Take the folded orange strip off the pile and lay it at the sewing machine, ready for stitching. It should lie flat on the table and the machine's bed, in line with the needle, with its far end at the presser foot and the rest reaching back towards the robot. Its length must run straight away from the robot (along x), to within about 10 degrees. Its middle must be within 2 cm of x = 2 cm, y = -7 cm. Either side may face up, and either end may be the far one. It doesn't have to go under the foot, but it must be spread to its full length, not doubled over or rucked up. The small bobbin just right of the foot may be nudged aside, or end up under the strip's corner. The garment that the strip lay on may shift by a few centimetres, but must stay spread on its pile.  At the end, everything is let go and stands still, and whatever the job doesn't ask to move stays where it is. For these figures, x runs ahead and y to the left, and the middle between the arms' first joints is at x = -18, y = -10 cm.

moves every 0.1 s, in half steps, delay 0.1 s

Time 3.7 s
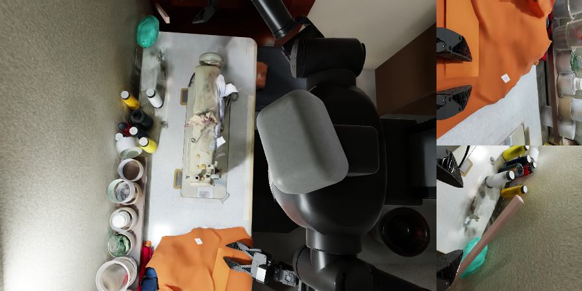C581 R467729399428556460453502588093e564711359 L503776189416550520523500597033e617681174

L500502502500502500472
L502502500500500500491
L500502500500500500493
L500500500500500500493
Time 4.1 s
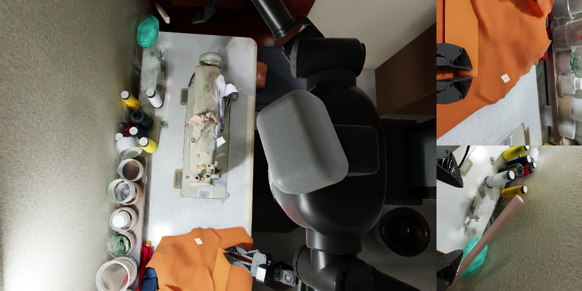C581 R467729399428556460453502588093e564711359 L503776189416550520523500597008e616680173

L500500500500500500493
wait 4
L504488512500502500493
L510478525500504500493
L517476546500508500493
L523480559500512498493
L526484565500512498493
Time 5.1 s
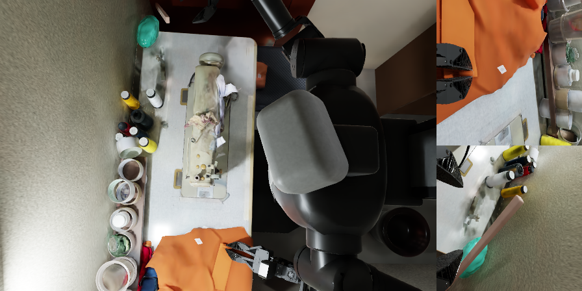C581 R467729399428556460453502588093e564711359 L505773195416550523527501596008e618677173

L526486565500512500493
L522492551502508500493
L516494538502506500493e499492492
L507496519e496496488
